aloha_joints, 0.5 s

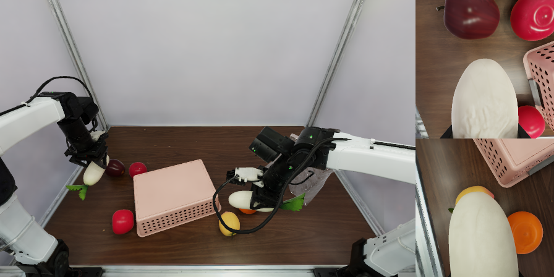R joints 55 81 69 -59 -8 -22, 160 -131 157, 7 35 -93, 98 -20 0, 41. L joints -3 92 84 -80 2 0, 291 379 159, 3 -4 -100, -4 -100 4, 51. Camera -173 1 651, 78 0 -63, 0 -100 0
[-0.056, 1.609, 1.468, -1.390, 0.038, -0.007, 0.54, 0.967, 1.410, 1.207, -1.024, -0.141, -0.393, 0.44]

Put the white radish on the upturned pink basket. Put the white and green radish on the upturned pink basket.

[-0.283, 1.545, 1.415, -1.358, 0.047, -0.339, 0.49, 0.983, 1.655, 1.450, -0.929, -0.099, -0.275, 0.39]
